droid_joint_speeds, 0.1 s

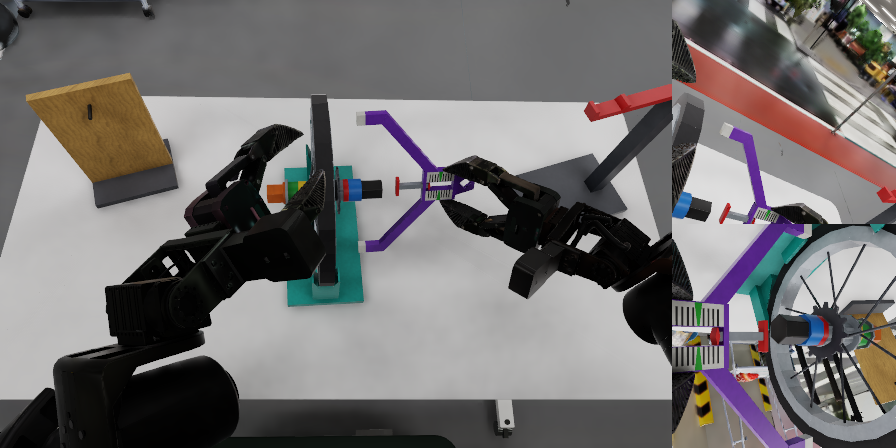R joints -21 -46 25 -84 25 -34 24, 550 -154 173, 57 75 -34, 45 7 89, 54. L joints -22 26 -39 -150 -55 70 -58, 476 51 359, 82 -45 -35, -56 -47 -68, 47. Camera 154 26 861, 43 -2 -90, 1 -100 3

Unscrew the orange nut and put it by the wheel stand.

[0.04, 0.02, -0.01, -0.20, 0.06, 0.17, 0.00, 0.86, 0.86, -1.10, 1.61, 0.15, 1.36, -0.45, 0.02, 0.48]
